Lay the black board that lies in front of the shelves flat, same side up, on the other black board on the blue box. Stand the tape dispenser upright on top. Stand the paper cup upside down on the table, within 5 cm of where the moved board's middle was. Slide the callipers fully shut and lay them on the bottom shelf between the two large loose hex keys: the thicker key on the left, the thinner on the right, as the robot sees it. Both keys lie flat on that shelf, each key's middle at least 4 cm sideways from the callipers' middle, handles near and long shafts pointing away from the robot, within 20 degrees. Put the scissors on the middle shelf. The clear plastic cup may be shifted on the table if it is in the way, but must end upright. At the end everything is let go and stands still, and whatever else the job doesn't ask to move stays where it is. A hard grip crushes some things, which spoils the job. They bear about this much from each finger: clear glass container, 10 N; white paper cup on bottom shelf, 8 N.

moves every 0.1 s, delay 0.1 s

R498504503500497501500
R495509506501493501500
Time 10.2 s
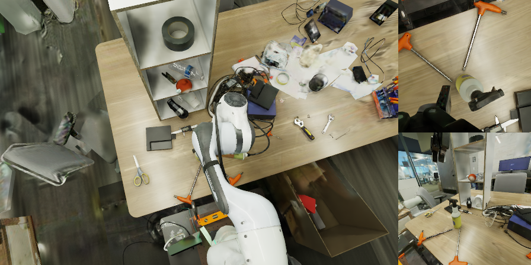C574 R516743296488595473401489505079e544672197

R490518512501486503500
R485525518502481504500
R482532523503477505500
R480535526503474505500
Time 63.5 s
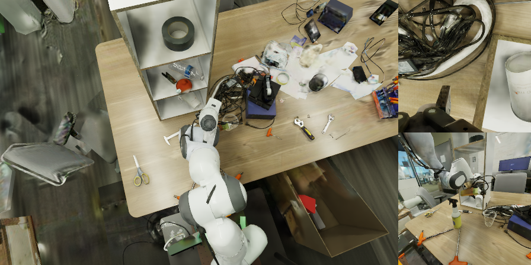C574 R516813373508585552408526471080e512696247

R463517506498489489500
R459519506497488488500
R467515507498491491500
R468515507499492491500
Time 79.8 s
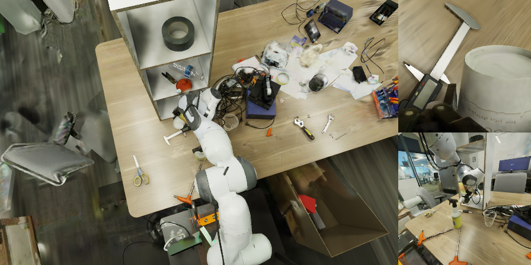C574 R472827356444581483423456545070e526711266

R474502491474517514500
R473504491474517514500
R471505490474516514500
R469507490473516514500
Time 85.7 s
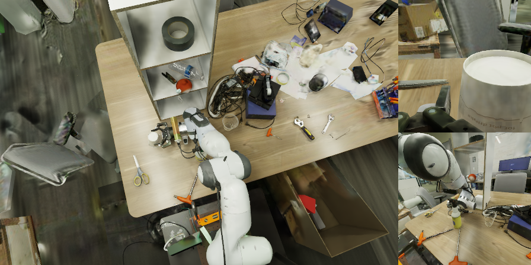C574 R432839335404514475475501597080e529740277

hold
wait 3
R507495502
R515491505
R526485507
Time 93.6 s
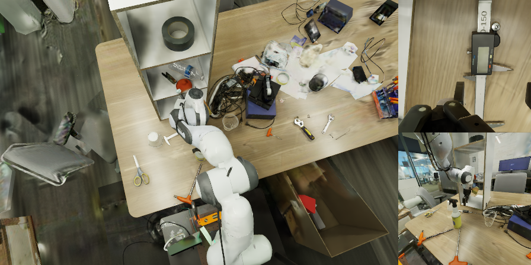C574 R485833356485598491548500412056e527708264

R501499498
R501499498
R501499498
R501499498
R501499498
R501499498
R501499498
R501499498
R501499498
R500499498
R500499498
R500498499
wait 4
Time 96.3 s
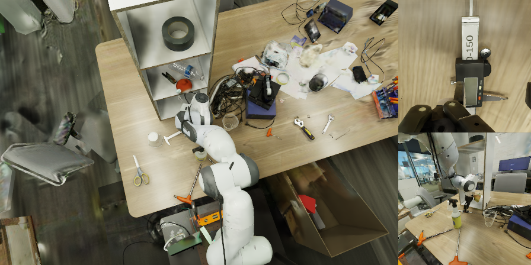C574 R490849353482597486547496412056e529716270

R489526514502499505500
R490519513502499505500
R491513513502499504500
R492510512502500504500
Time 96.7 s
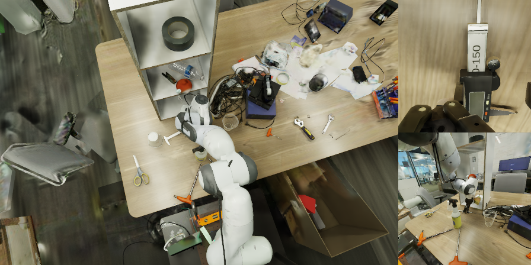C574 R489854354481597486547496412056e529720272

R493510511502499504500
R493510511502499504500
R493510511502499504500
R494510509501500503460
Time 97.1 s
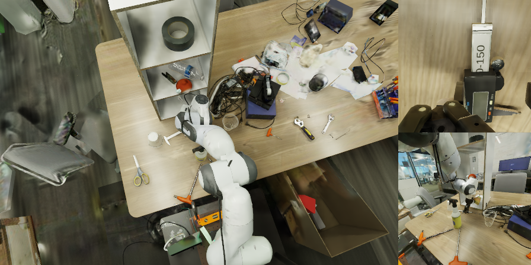C574 R488855355480597487547498412056e529721272

R496507506501500502460
R498503504501500501460
R499499502500500501460
R500499500500500500462
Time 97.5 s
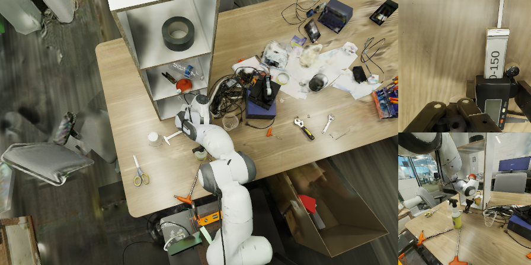C574 R487857357478597488547500412038e529724273

R500499499500500500462
R500499499500500500462
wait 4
R501494494
R502488489500499500490
R505487478499494501490
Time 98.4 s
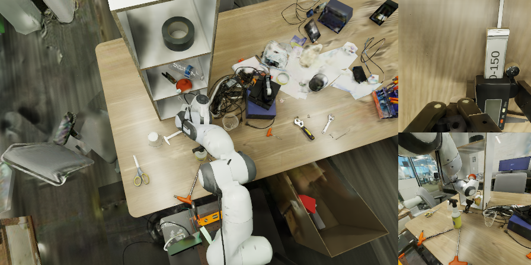C574 R487857357477597488547500412038e529724273

R508487467499490501490
R511487458498487501490
R514488454498485501490
R513491460495488506490
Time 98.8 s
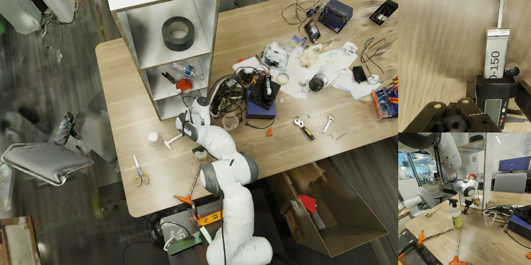C574 R487857351476596484555500417038e531721272

R511493468492491509490
R510496477488495514490
R507497483484497516490
R504499489484499517490
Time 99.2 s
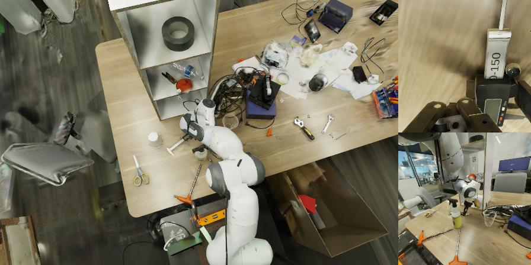C574 R489856344469592476563501422038e537720272

R501501495484499517490
R498503497487499514490
R497503498489499511490
R496502497492499507490
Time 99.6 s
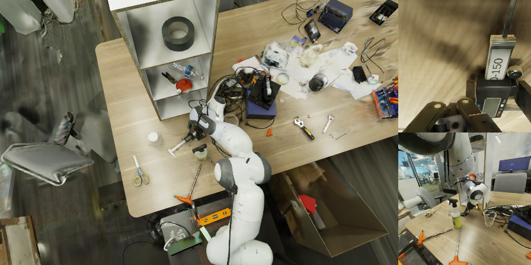C574 R491856342455582465563501422038e544726275

R496500497494499504490
R497498496496499502490
R497499496497499501490
R498489494497499501490
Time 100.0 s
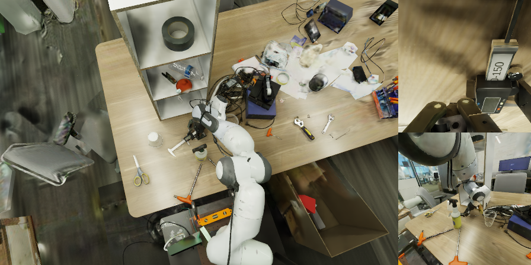C574 R490856343451579463562502422038e546730276

R498479493497499500490
R497463492497499500490
R498449490
R500445489
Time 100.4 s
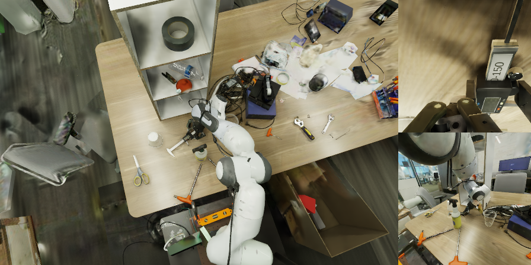C574 R488853343450578462563502422038e546729276

R502448486497500498490
R504463484497500497490
R505478483497500497490
R505488483497501497490
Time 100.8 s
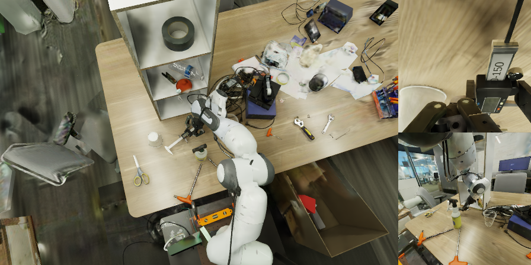C574 R487841344450578462564504423038e546722273

R505493484496501497490
R505493486497501497490
R504492489497501497490
R504492491498501498490
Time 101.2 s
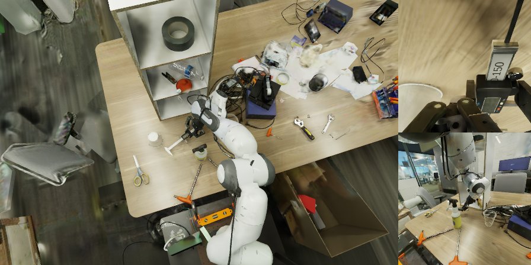C574 R487840341450577461564502423038e546720273

R503493493
R503495496
R502498498
hold
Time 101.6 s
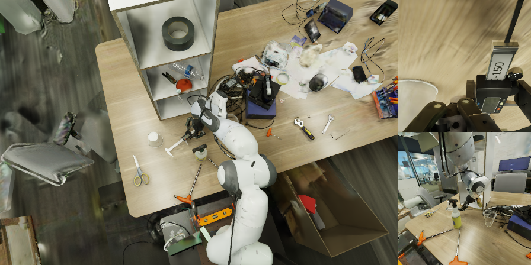C574 R488838339451578460563500423038e546718271

R500502501
R499502501
R499502502
R499502502
R499502502
R499502502
R499502502
R499502502
R499502502
R499502502
R499502502
R499502502
R499501502
R499501503
R499500503
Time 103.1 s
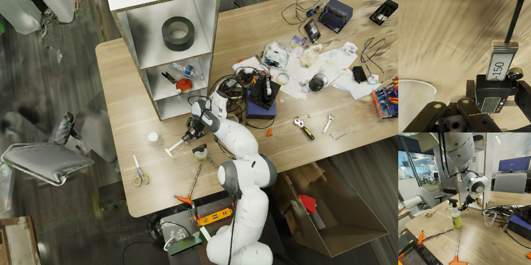C574 R488838339451578460563500422038e547718271

hold
hold
hold
hold
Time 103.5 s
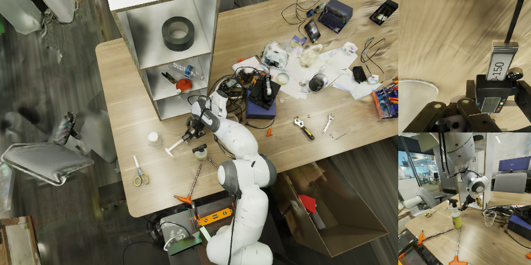C574 R488838340451578460563500422038e546718271

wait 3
R494495496499502498490
R486489494499505496490
R470478488499511492490
R458467483499516488490
R450458477499519484490
R447452472499521482490
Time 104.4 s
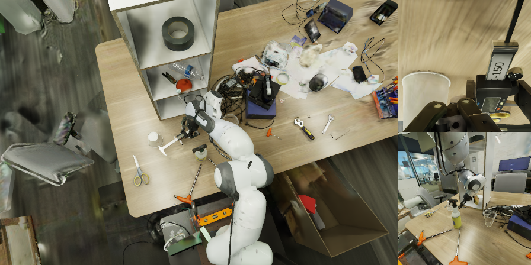C574 R478834339451579462555495417038e542714269

R448450469500522482490
R451452468500523482490
R457455470500524483490
R463459472501526484490
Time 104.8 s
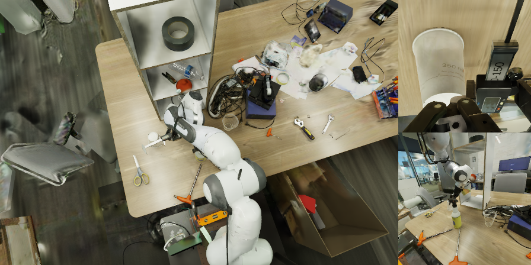C574 R458820332458585469537485408038e532702261

R473466477502527486490
R482471481503528488490
R493477484504529491490
R500481487505530493490
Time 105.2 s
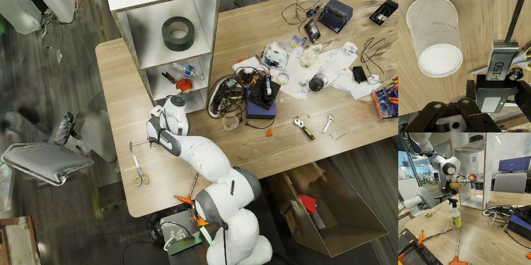C574 R445809326462590478512481403038e525694251

R508485489506530495490
R513487489507530497490
R517490490507530498490
R521491490508530499490
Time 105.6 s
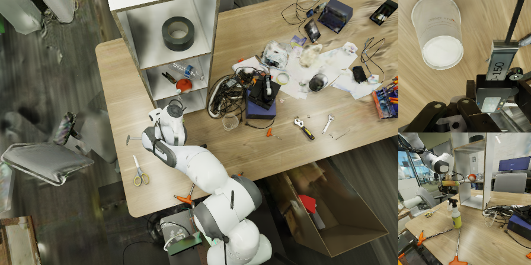C574 R443805325461592492484484403038e524688243

R525493491509529500490
R528495492509529500490
R531496492510528501490
R533496493510528501490
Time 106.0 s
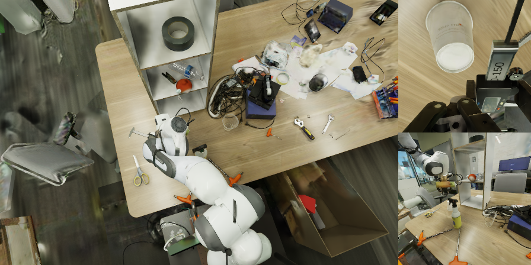C574 R446804325460591509458490410038e525684236

R533496493510528502490
R533496493510528502490
R532496493510528502490
R531495493511527502490
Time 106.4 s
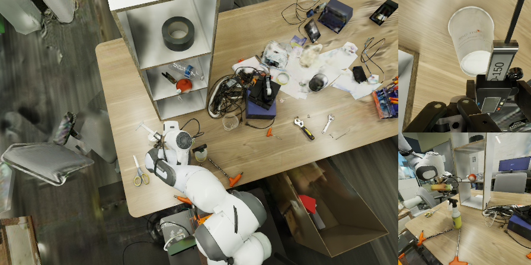C574 R453805326462588526435495424038e525681231

R530494493511527502490
R530494493511527503490
R523494502509523502490
R516494511508519502490
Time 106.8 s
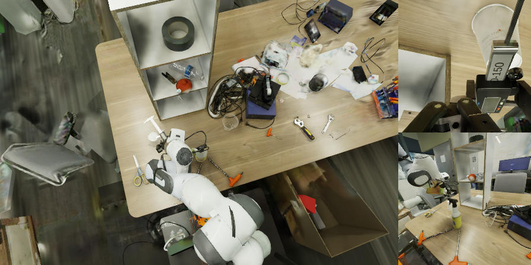C574 R459805325468585543418498443038e523681228

R506494520506512501490
R497495527505508501490
R492497532504505500490
R490500534503503500490
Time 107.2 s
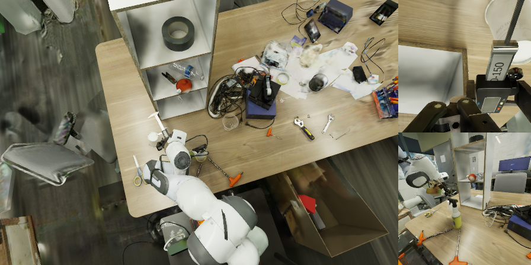C574 R460804329472583549412499453038e518682227

R488503534502502500490
R487503533
R487502537502502500490
R486501539503502500490
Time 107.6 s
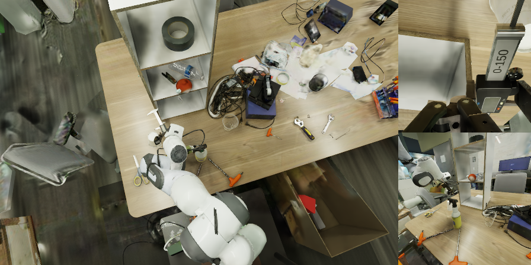C574 R457805337473582550411499454038e513685230

R486501540503502499490
R486501541503502499490
R490500533503502499490
R491501531503501500490
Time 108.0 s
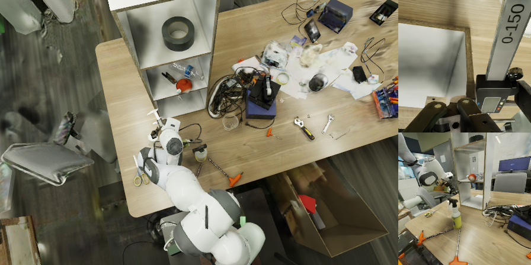C574 R452805344473583550411499454038e508688233

R493500529
R494500528
R495499525
R496499523
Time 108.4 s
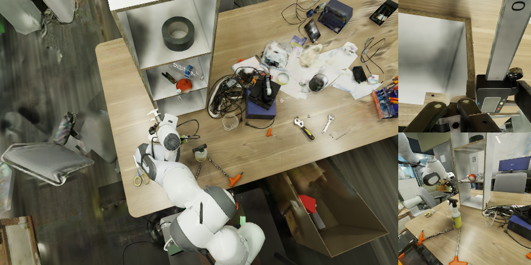C574 R450806349473582550411499454038e505691235

R497499522
R498499521
R498499521
R498499520
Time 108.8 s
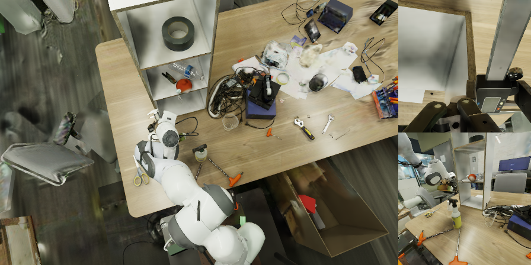C574 R448806353473582550411499454038e504693237

R499499518
R501499515
R502499513
R503498512
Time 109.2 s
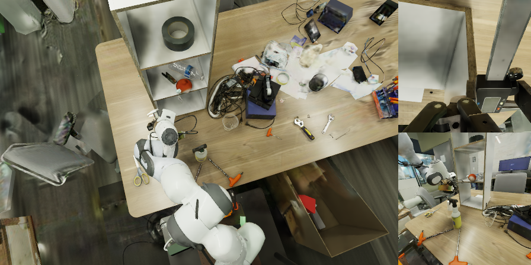C574 R447806354473582550411499454038e503694238

R503498512
R503498512
R503498512
R503498512
R511498506
R518498500
R530503508502506500490
R541508515502510500490
R540508516503510500490
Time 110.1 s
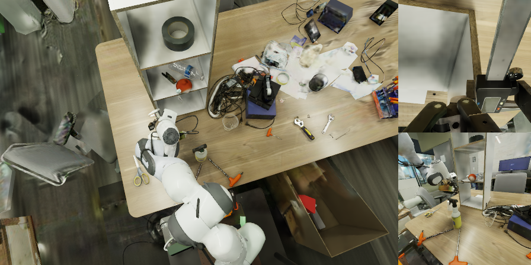C574 R450807356473582550410498455038e504695239

R534514523503511501490
R527520528503512502490
R522524535503513502490
R515519531503511502490
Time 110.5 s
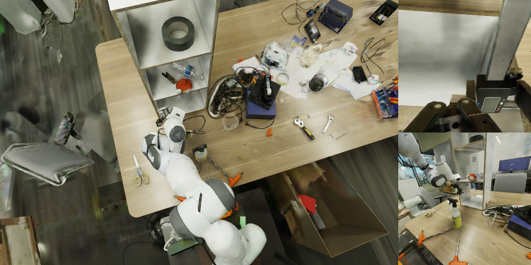C574 R460811361478582553407498464038e505697242

R510525531504509501490
R508530531505508501490
R508536532506508501490
R507529527505507501490
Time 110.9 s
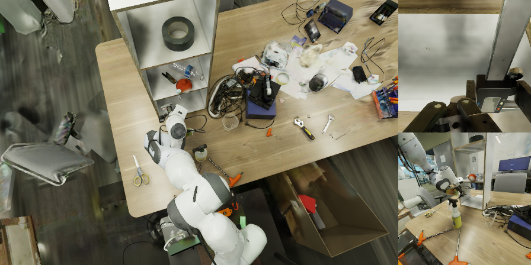C574 R462819368481582555405498470038e502704248

R506533525505506501490
R503535524506505501490
R501539525506504501490
R502531521506503501490
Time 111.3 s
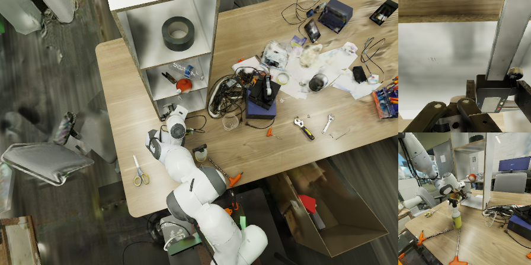C574 R463829373484581557404499474038e500713255

R504529528506503501490
R505526535506502501490
R506527542506502501490
R506520535505501501490
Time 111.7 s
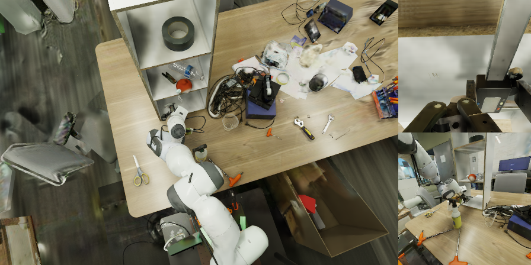C574 R463839379485580559403499475038e500723260

R508516540505501501490
R509510544504501501490
R511507551503501501490
R510505542
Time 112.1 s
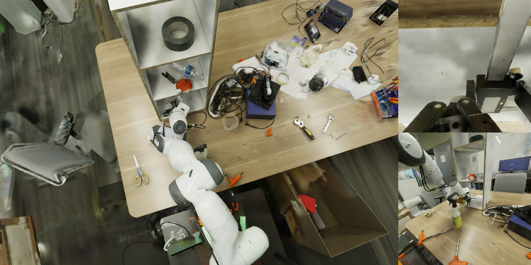C574 R465844389485578561403500475038e500733265

R511504544
R511505543
R512505544
R512505539
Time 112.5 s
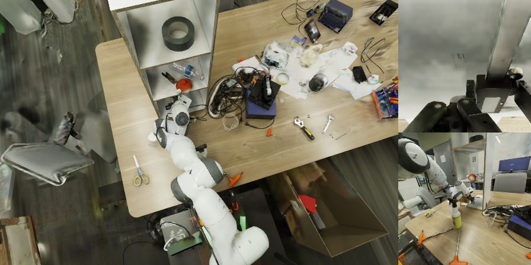C574 R467845399485578561403500475038e501741267

R510509534
R508512529
R506513525
R506512522
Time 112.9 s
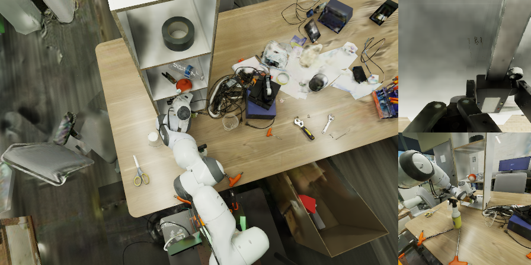C574 R469847407484578561403500475038e503750269

R507510518
R508509516
R508508515
R509508514
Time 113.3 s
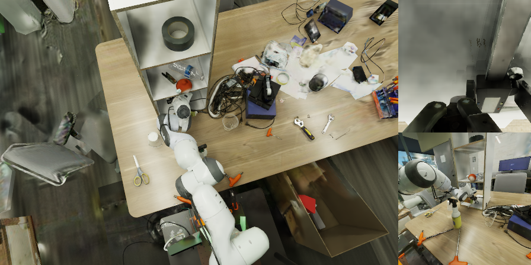C574 R468850410484578561403500475038e504757270

R509509514
R510507513
R510505511
R511502510
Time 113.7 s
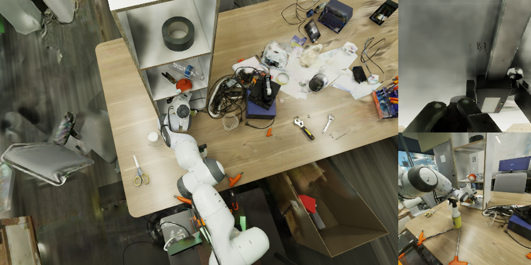C574 R467852411484577561403500474038e505761270

R511501509
R512501508
R513501507
R512501506
